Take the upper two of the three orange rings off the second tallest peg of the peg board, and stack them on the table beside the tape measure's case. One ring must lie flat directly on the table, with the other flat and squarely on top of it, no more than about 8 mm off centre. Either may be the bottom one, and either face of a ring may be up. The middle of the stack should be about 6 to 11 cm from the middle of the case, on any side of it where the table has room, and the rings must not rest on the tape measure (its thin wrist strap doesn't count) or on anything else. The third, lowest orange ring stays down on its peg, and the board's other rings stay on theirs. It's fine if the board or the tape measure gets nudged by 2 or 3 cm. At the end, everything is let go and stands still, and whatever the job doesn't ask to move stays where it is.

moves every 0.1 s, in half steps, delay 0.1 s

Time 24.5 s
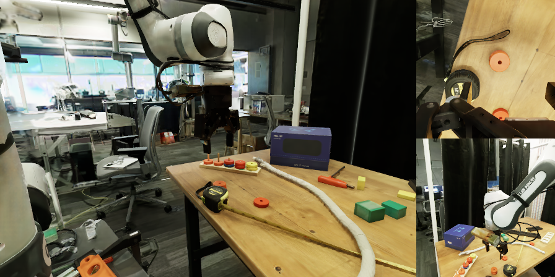C512 R501543395500600500571500570081e445410316

done
